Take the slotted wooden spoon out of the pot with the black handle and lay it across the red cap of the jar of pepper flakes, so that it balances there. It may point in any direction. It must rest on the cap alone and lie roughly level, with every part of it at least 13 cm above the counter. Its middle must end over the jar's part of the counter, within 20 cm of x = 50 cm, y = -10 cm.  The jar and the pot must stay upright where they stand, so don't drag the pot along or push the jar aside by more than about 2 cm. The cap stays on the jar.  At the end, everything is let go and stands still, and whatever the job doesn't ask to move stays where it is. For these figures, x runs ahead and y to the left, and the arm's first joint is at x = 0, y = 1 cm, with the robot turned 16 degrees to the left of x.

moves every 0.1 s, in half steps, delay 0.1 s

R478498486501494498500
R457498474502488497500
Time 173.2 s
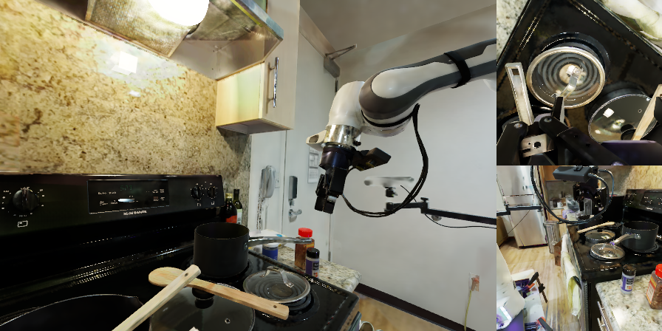C499 R547529373475596491486487402088e665454317

R421494452506478495500
R390490437508470493500
R363486427509462491500
R347486421510460490500
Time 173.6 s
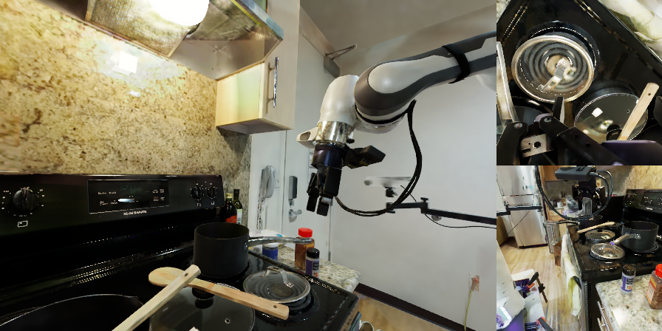C499 R538528365478597492496490401088e660452319

R339488419508458489500
R336490420508456489500
R337490421508454486500
R340488420508454486500
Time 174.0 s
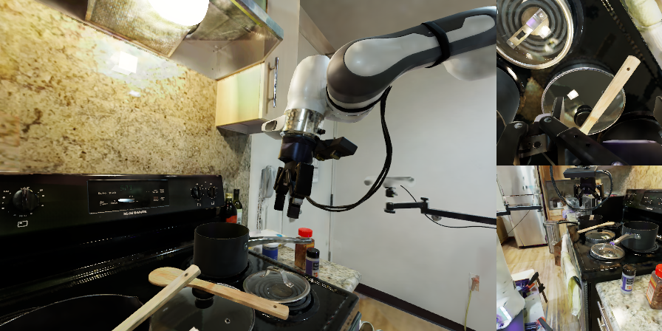C499 R517527352483598494516496401088e643449323

R342486422509454484500
R341484423511454485500
R347484428512456484500
R352486434513458485500
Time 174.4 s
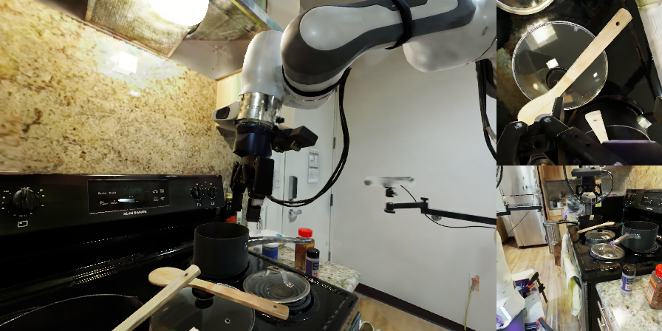C499 R496526338490599494537498407088e621450325

R372488448511464488500
R389488459510470490500
R414488472509476491500
R431488479508480493500
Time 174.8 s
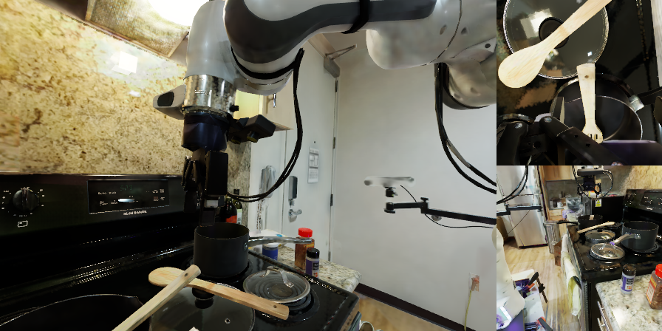C499 R477526327496600497553500415088e601456324

R448488487506484495500
R457488491506486495500
R468488494506490495500
R474490496505490496500
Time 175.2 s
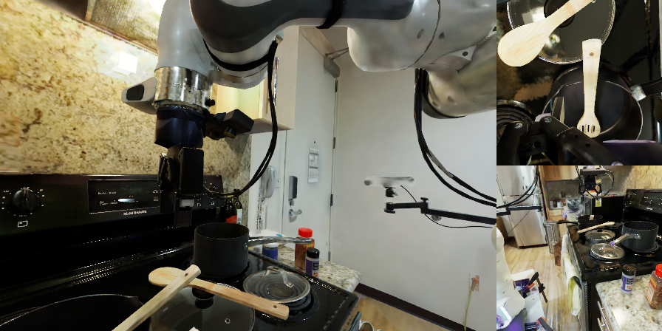C499 R472525325497600498557500418088e593460324

R481490499505492496500
R489492502504494498500
R495492504504496498500
R498492503504496498500
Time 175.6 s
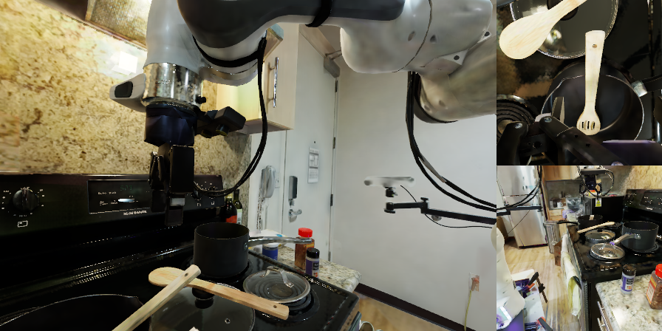C499 R469525324498600499559500419088e590463324

R499492504504496498500
R499494504504496498500
R499496502
hold
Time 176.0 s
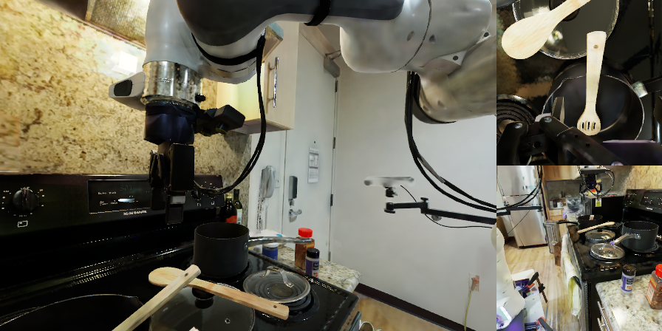C499 R469524325499600500560501420088e589463324

hold
hold
hold
hold
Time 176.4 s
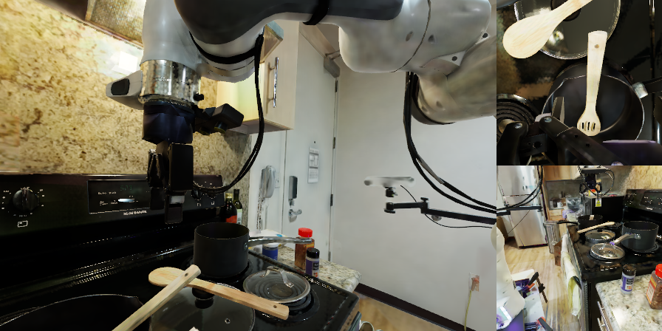C499 R469524324499600500560501420088e589463324

R505532506500500500464
R510566510500500500464
R514606515500500500466
R516632519500500500476
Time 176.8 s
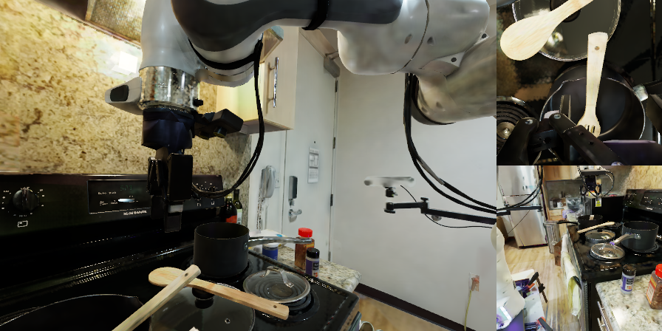C499 R469528324500600501560501420071e589463324

R517626517499502502485
R517610517500502503495
R515582513
R515562511
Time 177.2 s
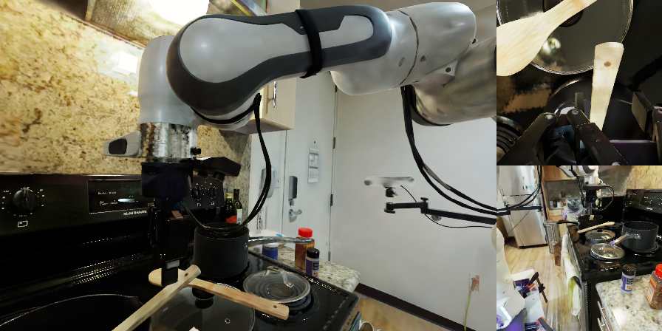C499 R470546326501600501561500420052e588464324

R512544511
R510536510
R507528510
R507524510
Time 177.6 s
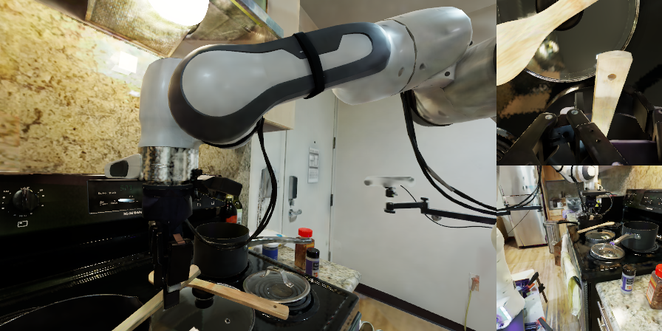C499 R471554326501600501561500421052e588464324

R507516510
R505512511
R505508511
R505506511
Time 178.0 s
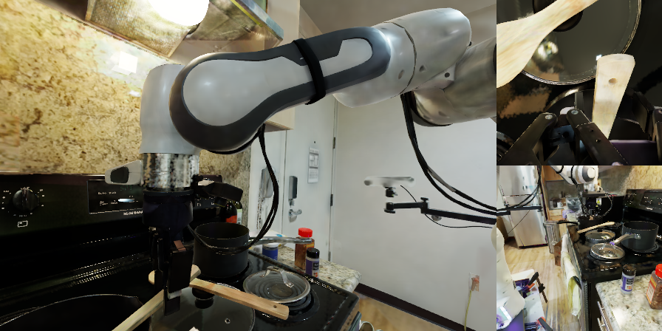C499 R471555326501600501561500421052e588464324

R505506511
R505506511
R506504509
R508500506
R509496501
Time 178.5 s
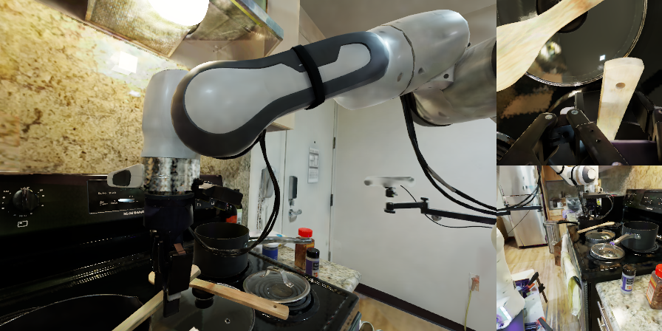C499 R471556327500600501560501420052e588464324

R508492499
R507492498
R502496497
hold
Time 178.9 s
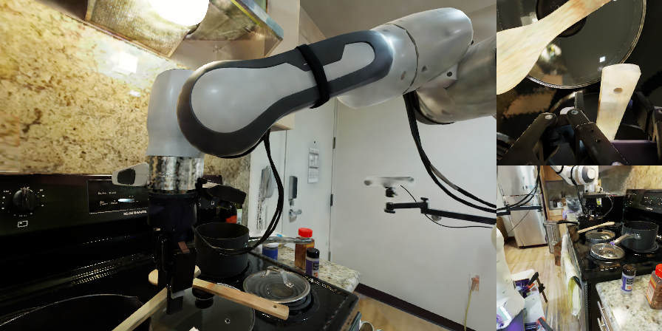C499 R472555327499600501560502420052e589463324

R500502497
R497504498
R497502498
R497502498
R497502498
R497502498
R497502498
R497502498
R497502498
R497502498
R497502498
R497502498
R497502498498500499460
R497502498498500499460
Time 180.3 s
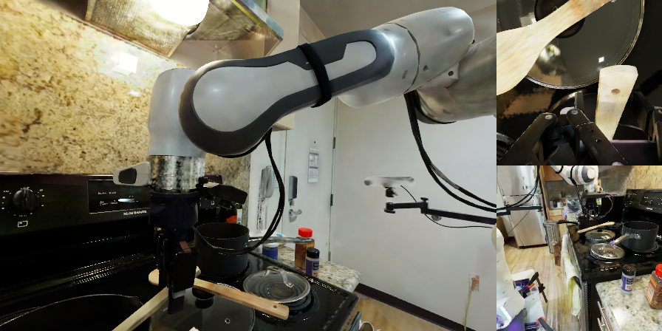C499 R472556327499600501560501420051e590463324

R497500500500500500460
R497498500500500500460
R496498502500500500469
R496498502500500500476
